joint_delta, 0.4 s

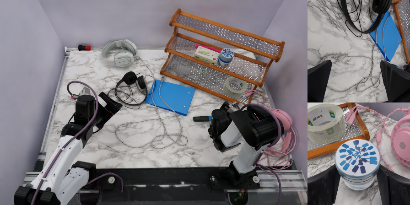R joints 20 102 11 72 66 19, 298 -352 58, 68 -72 -15, -73 -68 -3, 60. L joints -11 51 30 -16 5 -52, 270 214 139, 77 -23 -60, 31 -69 66, 89. Camera -160 37 961, 50 0 -87, 0 -100 0

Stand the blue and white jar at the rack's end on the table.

R500551476547505503484
